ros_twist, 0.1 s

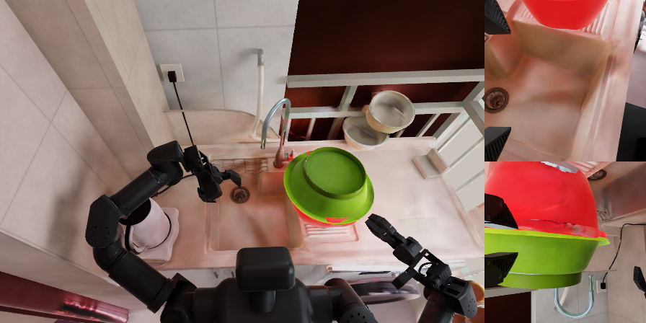R 280 -437 404, 82 56 -11, 11 4 99, 31. L 398 95 428, 2 -44 -90, -32 85 -42, 108. Camera -87 44 1366, 56 -1 -83, -3 -100 -2

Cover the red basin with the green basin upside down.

right_twist: {linear: {x: -0.110, y: -0.078, z: 0.022}, angular: {x: 0.00, y: 0.00, z: 0.00}}
right_gripper: {position: 0.060}
left_twist: {linear: {x: 0.000, y: 0.000, z: 0.000}, angular: {x: 0.00, y: 0.00, z: 0.00}}
left_gripper: {position: 0.108}
